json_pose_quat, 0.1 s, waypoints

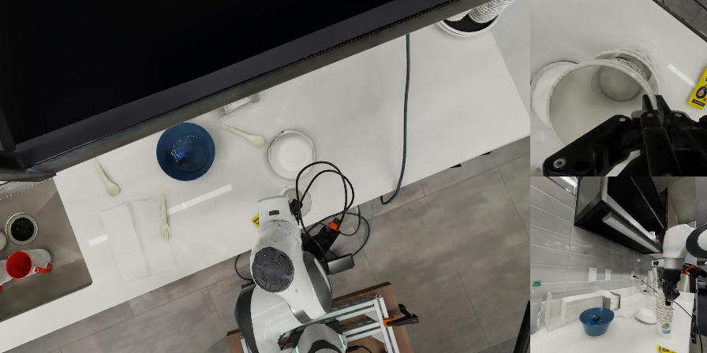R 468 -7 166, 15 -16 -98, -64 73 -22, 6. Camera 547 25 1013, 4 -1 -100, -28 -96 0
{"arm": {"position": [0.468, -0.007, 0.166], "rotation": [0.041, -0.350, 0.930, -0.104], "gripper": 0.006}}

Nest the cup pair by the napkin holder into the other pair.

{"arm": {"position": [0.467, -0.007, 0.150], "rotation": [0.040, -0.350, 0.930, -0.104]}}
